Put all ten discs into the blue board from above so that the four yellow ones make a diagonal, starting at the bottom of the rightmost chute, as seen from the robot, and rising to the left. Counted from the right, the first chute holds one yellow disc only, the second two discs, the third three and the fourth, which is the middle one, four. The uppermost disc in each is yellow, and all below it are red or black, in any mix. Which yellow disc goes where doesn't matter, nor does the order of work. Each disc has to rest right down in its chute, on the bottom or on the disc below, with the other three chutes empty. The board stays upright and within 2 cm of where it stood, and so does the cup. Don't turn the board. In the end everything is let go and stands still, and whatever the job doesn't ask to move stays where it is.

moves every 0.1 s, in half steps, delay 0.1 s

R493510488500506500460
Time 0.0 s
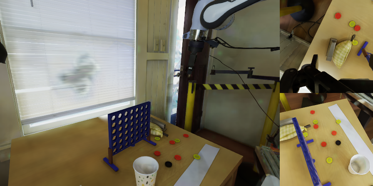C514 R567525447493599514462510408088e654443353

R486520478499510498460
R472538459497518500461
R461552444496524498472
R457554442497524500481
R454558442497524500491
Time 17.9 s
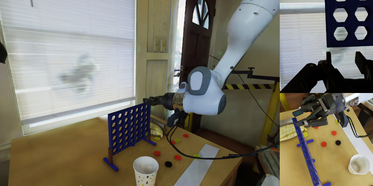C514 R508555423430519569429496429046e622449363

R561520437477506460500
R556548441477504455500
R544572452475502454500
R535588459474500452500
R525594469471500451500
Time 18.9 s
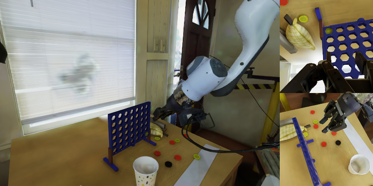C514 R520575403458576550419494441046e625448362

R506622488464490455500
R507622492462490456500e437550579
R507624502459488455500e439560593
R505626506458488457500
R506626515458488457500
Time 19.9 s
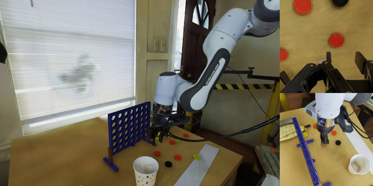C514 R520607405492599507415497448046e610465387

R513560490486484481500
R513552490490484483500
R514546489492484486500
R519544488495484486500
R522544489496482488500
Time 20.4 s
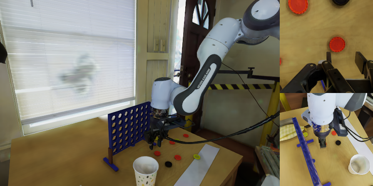C514 R519614405495600502414497448046e607471393

R521540492496482488500
R520540493497482490500
R519540496499482488500
R519536496499482488500
R520534497499482488500
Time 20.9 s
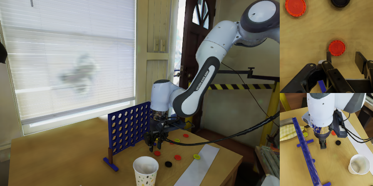C514 R519616404495600500414496449046e606472394

R520530497500482490500
R522528496500482490500
R522528496500482490500
R522528496500482490500
R520526497500484490500
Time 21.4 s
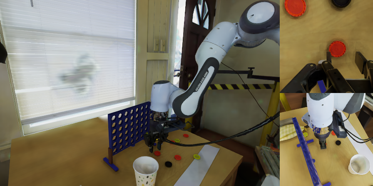C514 R519618404496600500415497447046e606473394

R513518498501488492500
R504508499501492494500
hold
R498496501
R500496503
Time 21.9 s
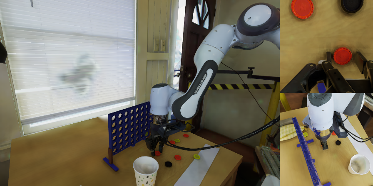C514 R521621404500600500419500442046e604475395

R503496500
hold
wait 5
R503498500500500500460
R503500500500500500460
R503498500500500500460
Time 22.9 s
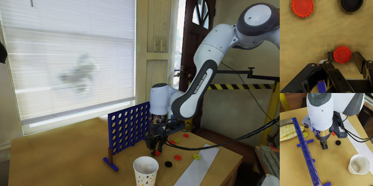C514 R521621404500600500419500442038e604475395

R503498500500500500467
R503492498500500500469
R503486498500500500469
R504474495500500500469
R504460492
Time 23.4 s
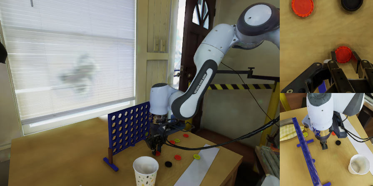C514 R521620404500600500419500442031e605474394

R505444486506500505490
R506430481513498510490
R509412476524498519490
R510400473535496527490
R510390473541496532490
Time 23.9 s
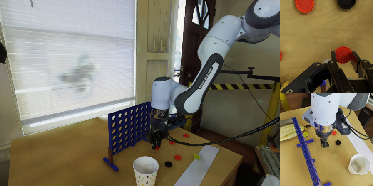C514 R520611404495600507420500440031e608468389

R510382477545498534490
R505378486545498537490
R500376493543498538490
R494378499540496540490
R491382504537496540490
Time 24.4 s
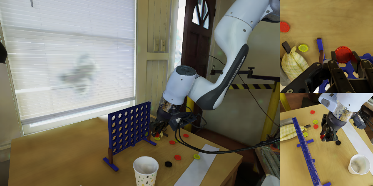C514 R518591403474590536423503437031e615455372

R488388507537496540490
R486390508537496540490
R484392509537496540490
R483392508537494540490
R480394510537494540490
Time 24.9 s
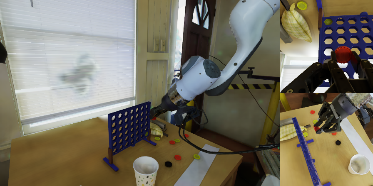C514 R514570408453568556425502434031e624448362

R478398511537494540490
R468408517537492540490
R460418523535492541490
R456450525532492536490
R458482521525492531490
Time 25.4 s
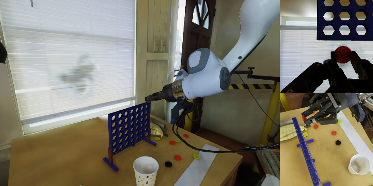C514 R508550415437536569427502432031e629446357

R462508513519492526490
R468524504512492519490
R473536497507492512490
R477540492504494509490
R480540490503494508490
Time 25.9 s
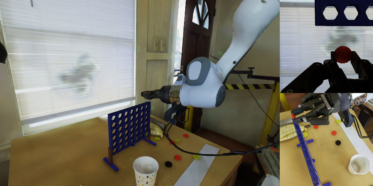C514 R503547421432516571428502431031e624448360

R482540489500494507490
R483538488499494506490
R486536488498494504490
R488536487497494502490
R489532486496494501490
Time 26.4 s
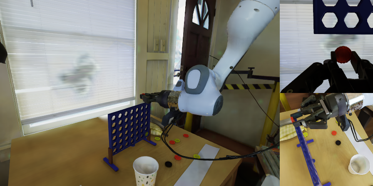C514 R502550421431511571428502430031e620450362

R489528486496496501490
R489524486496496501490
R489522486496496501490
R489522486496496501490
R489522486496496501490
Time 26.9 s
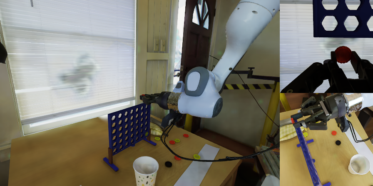C514 R502551421431511571429502430031e618450362

R490520487496496501490
R491514492
R493506498
R496500501
R497496502
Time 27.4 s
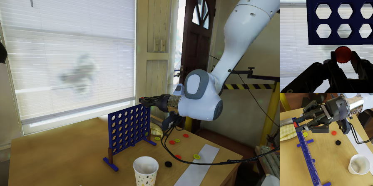C514 R501554419429512570430500429031e617451363

hold
hold
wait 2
R503506500
R503512500
R503518500
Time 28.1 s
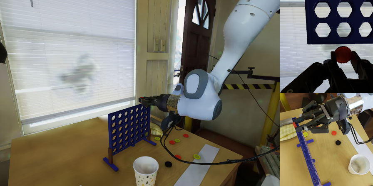C514 R501554419429512570430500429031e617451363

R501520502
R501516502
R501510502
R500504503
hold
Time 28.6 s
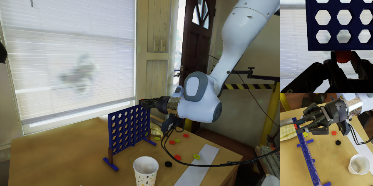C514 R501557419429512570430500429031e615452364

hold
hold
hold
hold
hold
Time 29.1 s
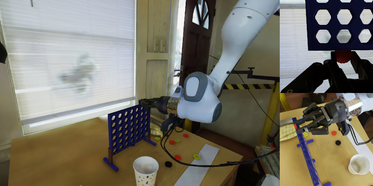C514 R501557420429512570430500429031e615452364

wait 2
R500498500500500500515
R502498499500500500515
R502500499500500500515
R502500499500500500509
R503490498
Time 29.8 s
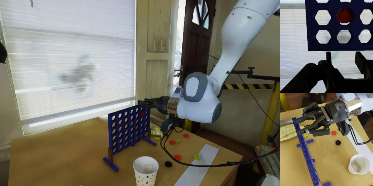C514 R501557420429512570430500429046e615452364

R503478498
R520466483492500493500
R535454467488500487500
R555470449478502477500
R574486435472504466500
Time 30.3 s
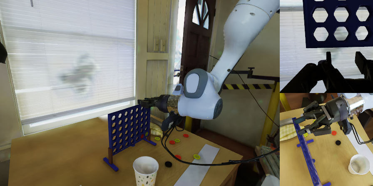C514 R501555418429517569430498428046e618451363

R569496446479502471500
R568518447477502470500
R566542451475502466500
R555542464479502471500
R550550463476502468500
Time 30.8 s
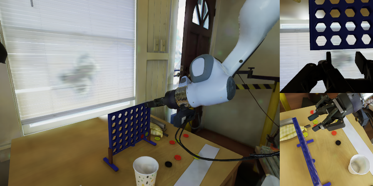C514 R510558408435540565429498430046e627446357

R551558462472502466500
R542546469477502472500
R541552467475500469500
R541566465471500467500
R534556472474500472500
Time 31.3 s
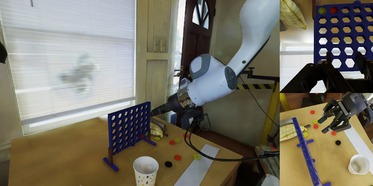C514 R516568402445560558427499432046e628446358

R533564471473500470500
R534572465468500467500
R527560470473498473500
R529566469471498471500
R529572466467498469500
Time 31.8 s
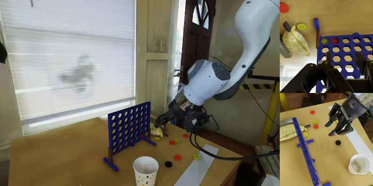C514 R522579397458578547425500433046e624448361

R526558471471498474500
R526564468470498473500
R529570466466498471500
R525556469472496476500
R525564466469496475500
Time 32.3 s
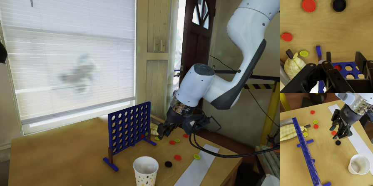C514 R526591392474591532424501435046e619451366

R527572465466496475500
R521558472472496479500
R521568474469498475500
R514570479469498475500
R507560482473498477500
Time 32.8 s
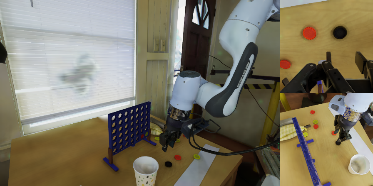C514 R532603387488598515424500436046e614455372

R498558487477498482500
R494554489482498486500
R496548491484498489500
R494538492488498491500
R495530494491498494500
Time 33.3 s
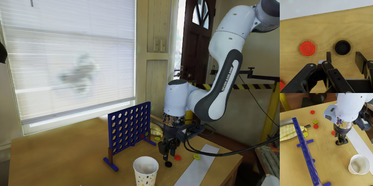C514 R533614386498600503423500436046e609462381

R494524495495498496500
R496520495
R496518498
R496514501
R497514502
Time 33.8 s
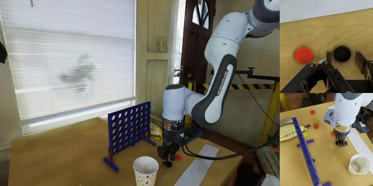C514 R533618385500600500423500436046e607465384

R495516504
R495512504
R494508502
R491504502
R491500502
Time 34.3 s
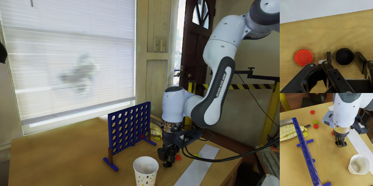C514 R533621385501600500423500436046e606467385

R493500500
hold
hold
hold
hold
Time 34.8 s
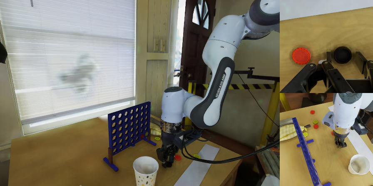C514 R532621385500600500424500435046e605467384

hold
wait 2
R502500499499498498460
R502500499499498498460
R502500499499498498460
R502498499499500498467
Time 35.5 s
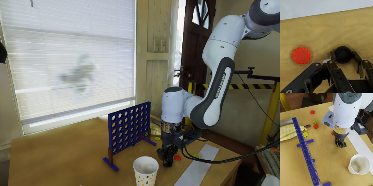C514 R532621385500600500424500435032e605467384

R500486500499500498469
R500474500499500498469
R495446504505500504469
R493420510512500509490
R488396517524500519490
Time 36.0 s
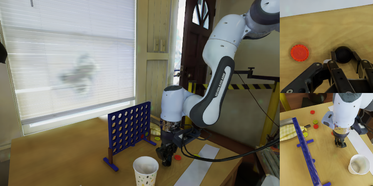C514 R530618385498600501424499435031e606466383

R487380520535498527490
R487374520542500533490
R487372520545502537490
R484372519543504538490
R483374520541504539490
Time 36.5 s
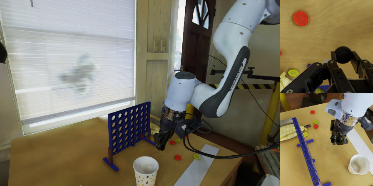C514 R523600391480596522427501431031e612456372

R478378521540504540490
R475380524538504541490
R475384526538504541490
R470382530538504541490
R463382530539502543490
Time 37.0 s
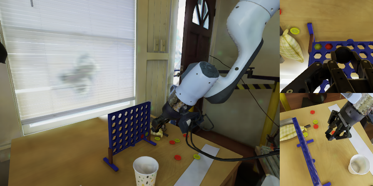C514 R516580396458579545428502430031e620450362

R458382531539502543490
R454384532538500544490
R450386530538500544490
R446396535538498544490
R440404540536498545490
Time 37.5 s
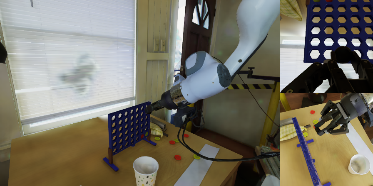C514 R507560404441552562429503430031e625447357

R443434537533496541490
R447462532526496535490
R454488525520496530490
R460502517514498522490
R469514508509498518490
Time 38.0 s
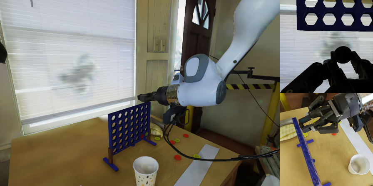C514 R499549412432523570429503430031e623448358

R474518502506496515490
R479520498505496514490
R482520499504496512490
R483518498503498510490
R485518496500498507490
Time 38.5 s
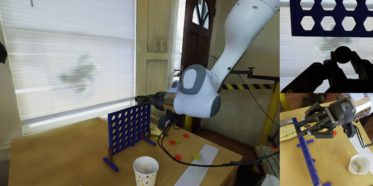C514 R496552414430514570429503430031e616451360

R488518494498498507490
R490512493496496505490
R491506494496496505490
R492502493498498504490
R494500495
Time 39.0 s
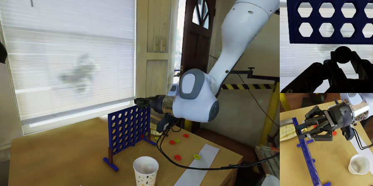C514 R495554414430513570429502429031e614452361

R494502495
R494502495
R496502495
R498502497
hold
hold
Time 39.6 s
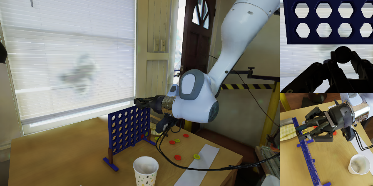C514 R495554413430513570430501429031e613453361

hold
R500506500
R500512500
R501516502
R501518502
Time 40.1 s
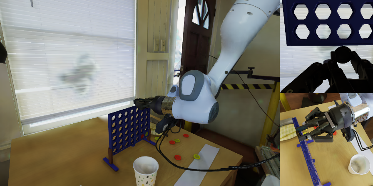C514 R495555413429512570430500429031e613453361

R501512502
R498508501
R498502501
hold
hold
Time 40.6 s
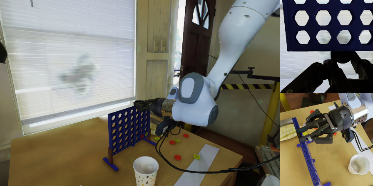C514 R495557413430512570430500429031e612454362

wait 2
R501500502500500500515
R501498502500500500515
R501500502500500500515
R501500502500500500508
R503490500
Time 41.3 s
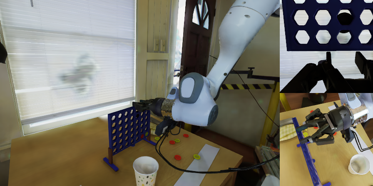C514 R494557413429512570430500429046e612454362

R504480499
R519466486494500495500
R537454473489502488500
R562470459479506478500
R586486451473508470500
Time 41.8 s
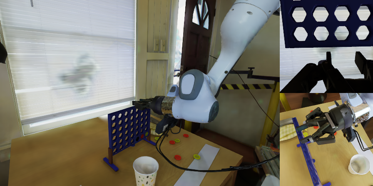C514 R495555412430516569430499429046e614452361

R600514450468508464500
R605534457467508462500
R583528474477506472500
R576538481476506471500
R574552482472506469500
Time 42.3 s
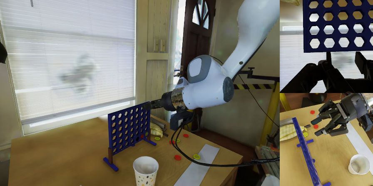C514 R507559405438541567426498433046e625447357

R559542486478506474500
R563546488475506474500
R566554485471506471500
R556542488475504476500
R560546490474504475500
